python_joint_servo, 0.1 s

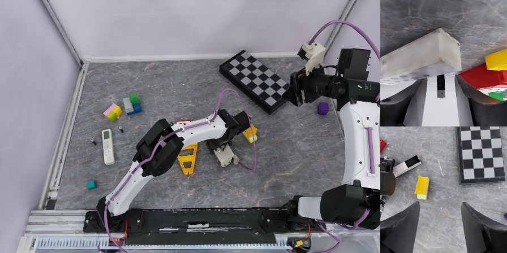R joints -11 76 84 -54 -37 -30, 336 -277 297, 66 49 -57, 58 -81 -1, 55. L joints -56 136 108 -62 -22 95, 335 -24 25, 31 21 -93, -49 87 3, 35. Camera -164 13 955, 49 3 -87, 0 -100 -3
right.servo_j([-0.187, 1.332, 1.473, -0.935, -0.642, -0.523])
right.gripper.move(0.055)
left.servo_j([-0.983, 2.380, 1.886, -1.076, -0.387, 1.657])
left.gripper.move(0.035)

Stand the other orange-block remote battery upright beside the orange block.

left.servo_j([-0.984, 2.342, 1.882, -1.089, -0.391, 1.656])
left.gripper.move(0.036)
